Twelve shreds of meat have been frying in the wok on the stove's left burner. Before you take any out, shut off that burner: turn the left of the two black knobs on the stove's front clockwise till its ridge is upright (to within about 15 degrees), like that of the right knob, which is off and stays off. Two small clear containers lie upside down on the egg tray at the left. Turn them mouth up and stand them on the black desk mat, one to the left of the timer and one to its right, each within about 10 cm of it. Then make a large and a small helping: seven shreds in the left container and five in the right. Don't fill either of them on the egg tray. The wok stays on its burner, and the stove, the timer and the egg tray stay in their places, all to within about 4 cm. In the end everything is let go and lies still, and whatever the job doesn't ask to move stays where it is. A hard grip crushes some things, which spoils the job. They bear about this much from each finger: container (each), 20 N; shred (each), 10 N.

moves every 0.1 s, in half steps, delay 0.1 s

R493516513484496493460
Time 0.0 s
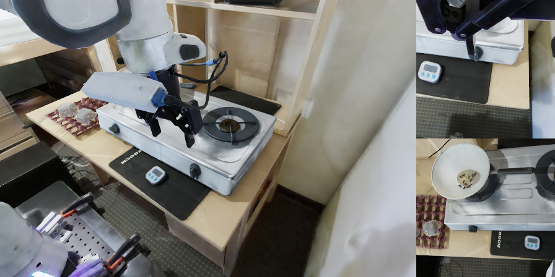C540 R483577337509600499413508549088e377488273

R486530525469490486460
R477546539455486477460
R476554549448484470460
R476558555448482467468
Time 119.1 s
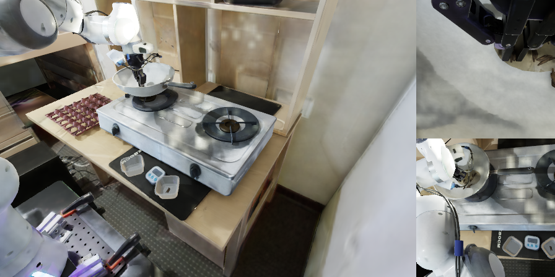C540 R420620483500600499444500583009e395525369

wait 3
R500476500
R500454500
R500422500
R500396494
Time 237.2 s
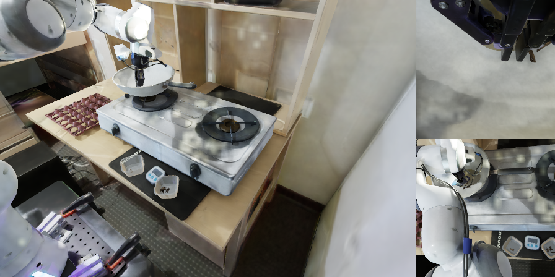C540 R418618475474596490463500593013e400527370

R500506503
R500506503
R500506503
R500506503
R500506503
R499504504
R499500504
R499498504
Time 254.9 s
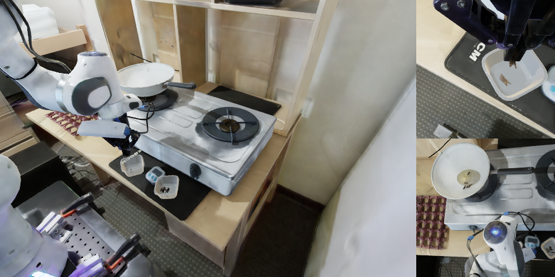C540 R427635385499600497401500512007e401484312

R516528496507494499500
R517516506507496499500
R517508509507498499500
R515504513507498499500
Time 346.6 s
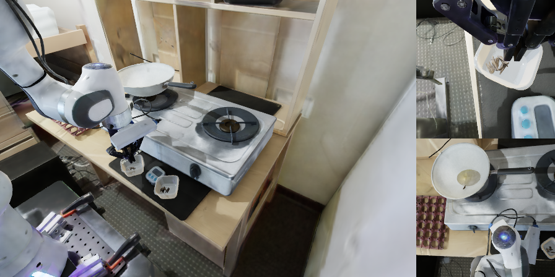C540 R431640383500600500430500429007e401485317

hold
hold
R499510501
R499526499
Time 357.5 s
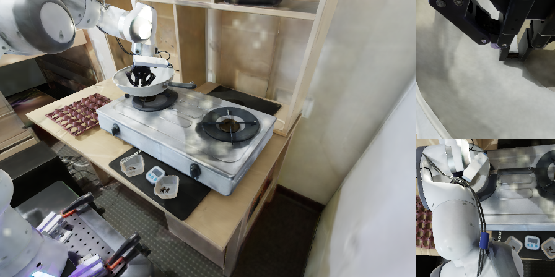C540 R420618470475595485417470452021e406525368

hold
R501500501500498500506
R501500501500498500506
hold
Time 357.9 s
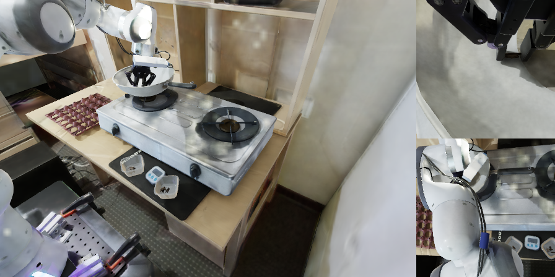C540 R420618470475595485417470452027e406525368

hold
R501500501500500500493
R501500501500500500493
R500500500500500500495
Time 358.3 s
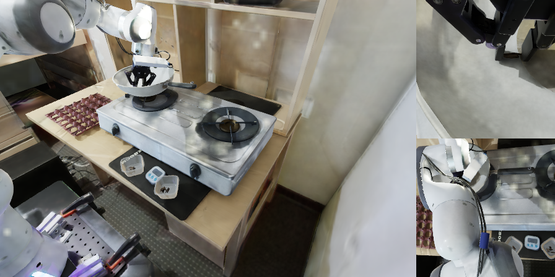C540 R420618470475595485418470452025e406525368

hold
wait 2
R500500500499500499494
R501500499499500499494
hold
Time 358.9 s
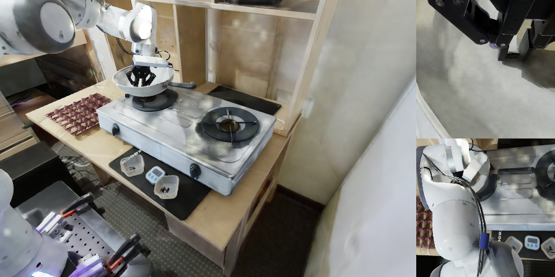C540 R420618470475596485418470452019e406525368

hold
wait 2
R507480501
R511460506
R514432506503500492500
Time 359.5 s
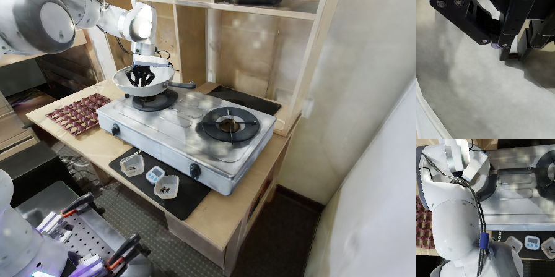C540 R420617470475595485418470451017e406524368

R516412504509502486500
R513406499510502482500
R507404493510504479500
R501420487509504480500
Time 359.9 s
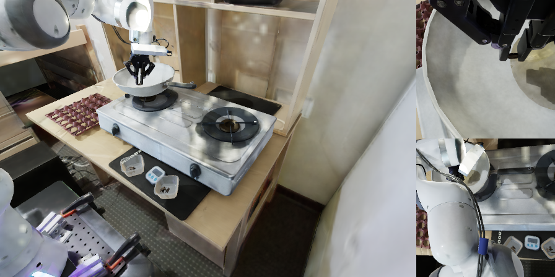C540 R422606473480597489417477449017e405521366

R501438484507506482500
R503462486506506486500
R506478486506506489500
R507492487504506493500
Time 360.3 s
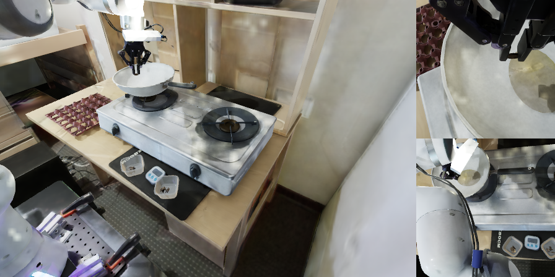C540 R421595473487599492416484448017e402515362

R507500490503504494500
R507502490503504494500
R506502492503504494500
R504502493501504496500
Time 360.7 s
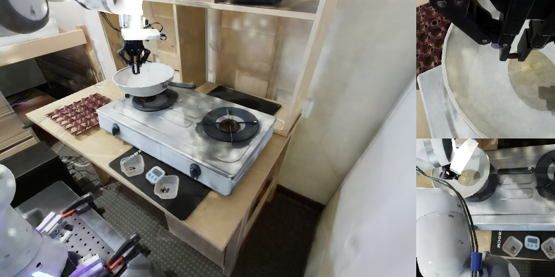C540 R422595472488599492416485448017e401514361

R504500493503504497500
R504500493
R501500493
R500500494
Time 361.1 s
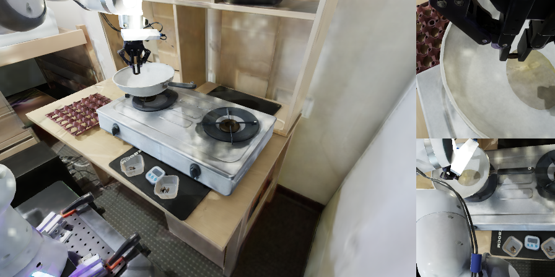C540 R422595472489599493415487449017e401513360

hold
hold
hold
R501502504
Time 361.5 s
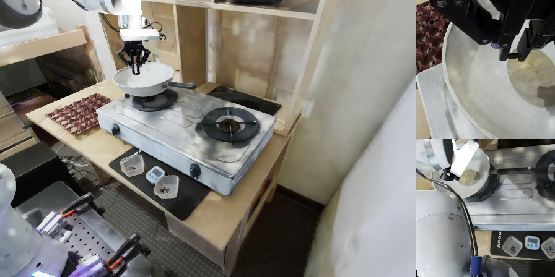C540 R422594471489599493415487450017e401511359

R501502504
R501502504
R501502504
R501502504
R501502504
R501502504
R501502504
R501502504
R501502504
R501502504
R501500504
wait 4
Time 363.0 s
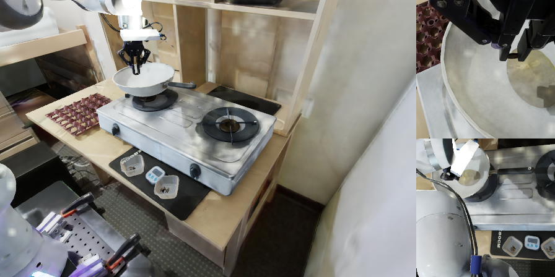C540 R422595471489599494415487450017e401512360

hold
hold
hold
R511494469499500499500
R523488441500500497500
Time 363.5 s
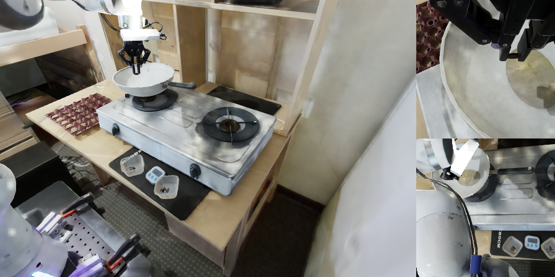C540 R422595472489599494415488450017e401511359

R530486397501500496500
R530480360
R518486330504498496500
R505494312506496497500
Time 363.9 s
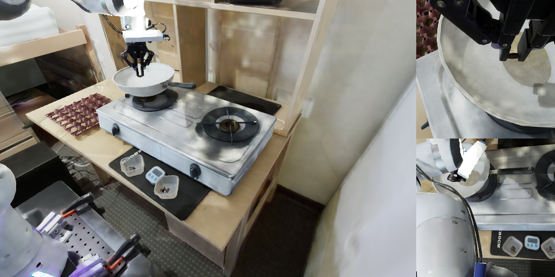C540 R429594463492599494413490452017e401505353

R491518306506494497500
R481538305506494497500
R478558310506494497500
R477572317507494499500
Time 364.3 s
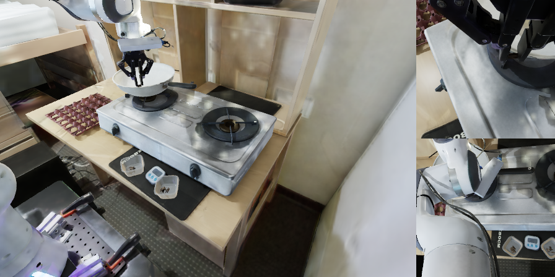C540 R432596441495600495412493452017e400493336

R477580326507494499500
R477582332507494499500
R478582336507492499500
R480582340507492499500
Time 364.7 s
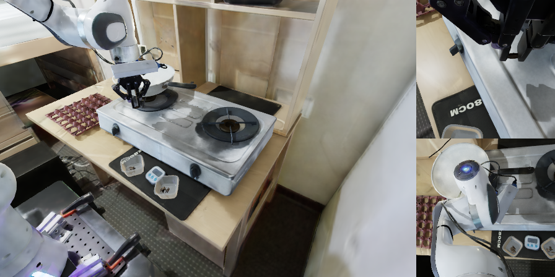C540 R432608420497600495412495452017e399487323

R481584350507494499500
R484584358507494499500
R485582377507494499500
R486580390507494499500
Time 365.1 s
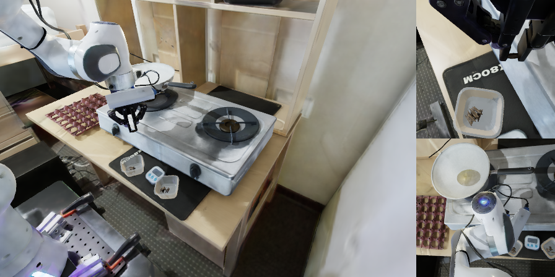C540 R431622401498600496413497452017e400485315

R488572408507494499500
R489566421507494499500
R492556438506494500500
R495550449504496499500
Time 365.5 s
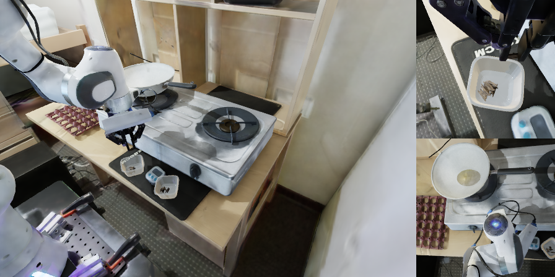C540 R430633390499600498413499451017e400485315

R496540459
R496532467
R497520475
R497512480
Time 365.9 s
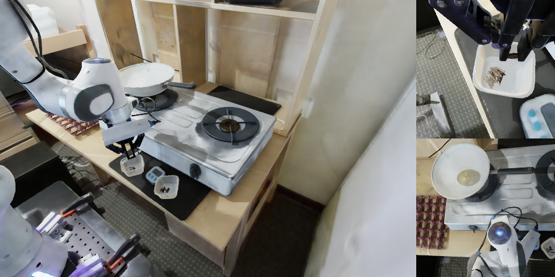C540 R430638386501600499413500451017e401485317

R497506483
R496504484
R496504484
R496504484
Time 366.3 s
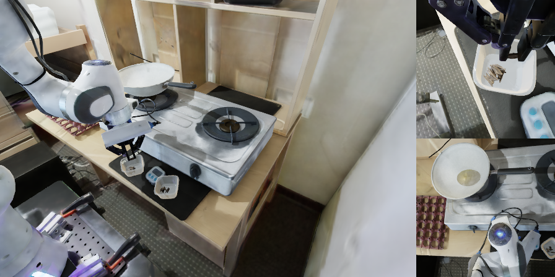C540 R430639385501600499413500450017e401486318

R494502489
R494498494
R496496499
R496494501
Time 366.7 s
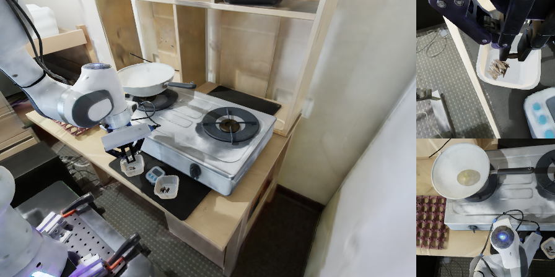C540 R430640383500600499414500450017e401486317

R497494503
R496494501
R497496500
hold
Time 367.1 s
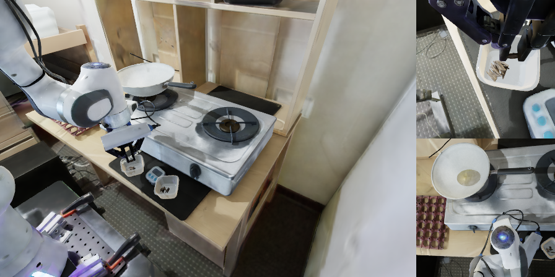C540 R430640384500600500414500450017e401485317

hold
hold
hold
R500514500
R500528500
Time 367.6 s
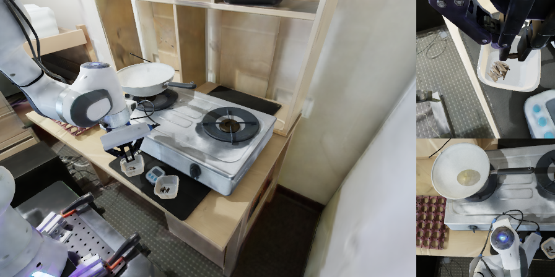C540 R430639384500600501414500450017e401485316

R500536500
R503544503
R506544503
R507540504
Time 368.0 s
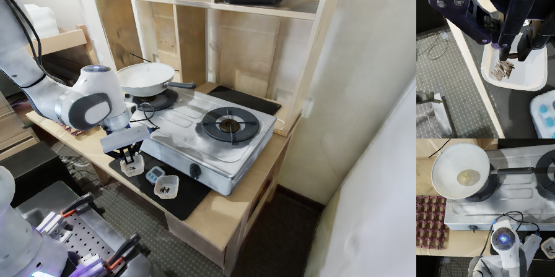C540 R428642383499600501413499450017e401486319

R508530506
R510522507
R511516509500498497506
R511512509500498497506
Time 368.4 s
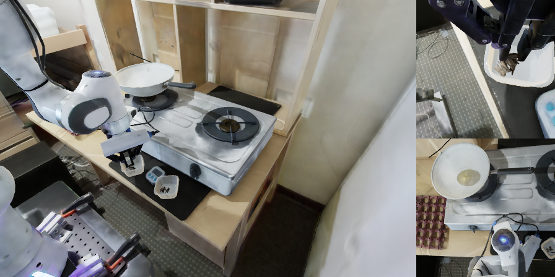C540 R428645382499600500413499450017e401487322

R511512509
R511512509
R510482507
R507452504
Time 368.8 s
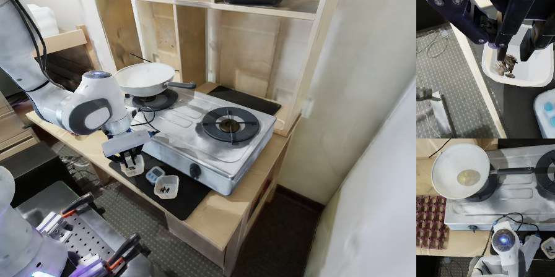C540 R429645383499600500414500449023e401487322

R506412503499500499508
R499378499499502501508
R496360496499504501506
R494358489
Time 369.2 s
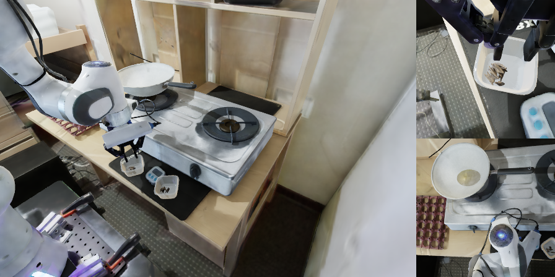C540 R430637385500600500415500448031e401485315

R497374483
R496392479
R496414479
R497430480
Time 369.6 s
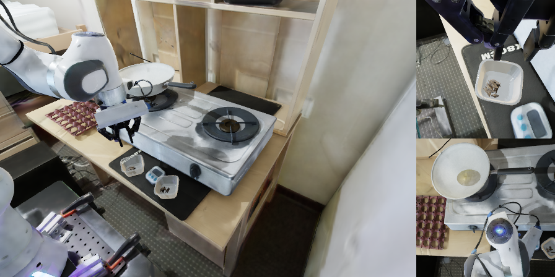C540 R430620386499600501415499448031e399483298

R499450482496504496500
R502464482496504496500
R502476482494504497500
R502484482494504497500
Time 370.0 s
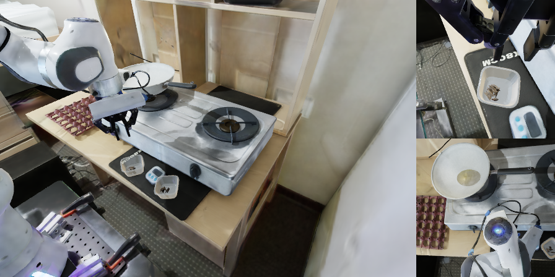C540 R429614386498600502415500448031e398483291

R503488483494504497500
R503488483494504497500
R503490483494504497500
R503490483494504497500
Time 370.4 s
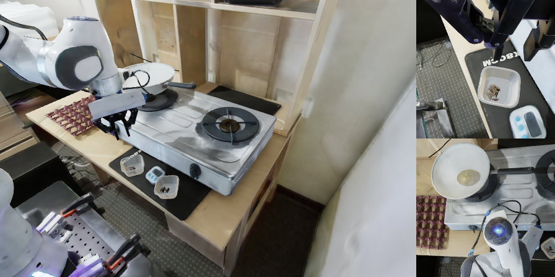C540 R429613385498600502414499448031e397483290

R501490487496504496500
R503492492
R501494496
hold
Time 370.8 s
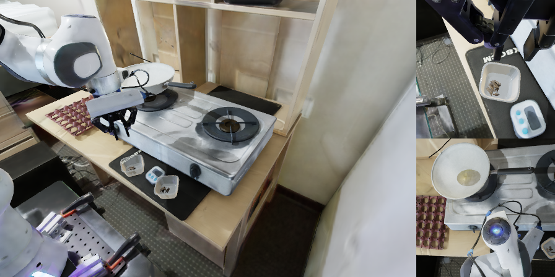C540 R430612384500600500414500450031e397483288

hold
R497504500
R497504500
R497504500
R497504500
R497504500
R497504500
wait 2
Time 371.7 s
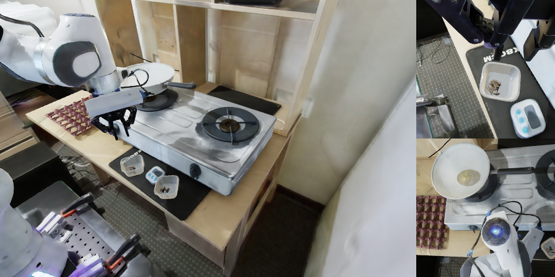C540 R430612383500600500413500450031e397483288

hold
hold
hold
hold
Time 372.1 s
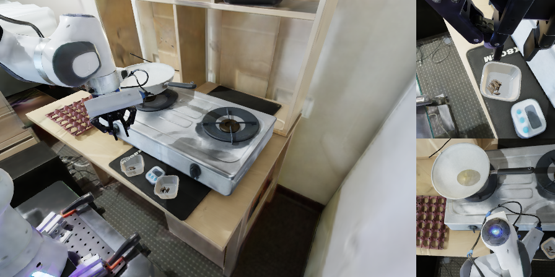C540 R429612383500600500414500450031e397483288

hold
hold
hold
hold
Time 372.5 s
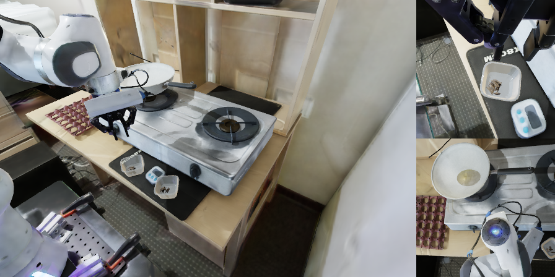C540 R429612383500600500414500450031e397483288

hold
hold
hold
hold
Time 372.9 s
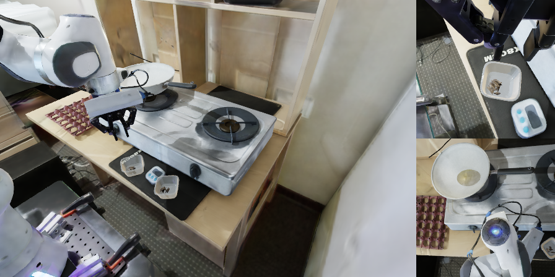C540 R429612383500600499414500450031e397483288

done
